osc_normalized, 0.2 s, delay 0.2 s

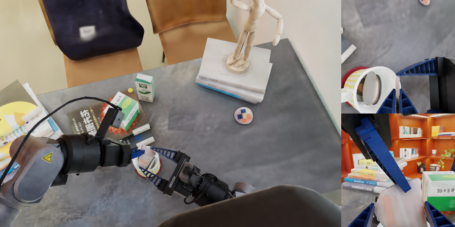R 330 28 138, 68 74 5, 74 -68 0, 58. L 351 46 162, 7 -71 -70, -55 -61 57, 3. Camera 141 15 902, 37 -10 -92, -26 -97 0

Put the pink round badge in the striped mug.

[-0.071, -0.098, -0.007, -0.002, 0.004, -0.005, -0.51, -0.006, -0.009, -0.010, 0.087, -0.068, -0.005, 0.96]
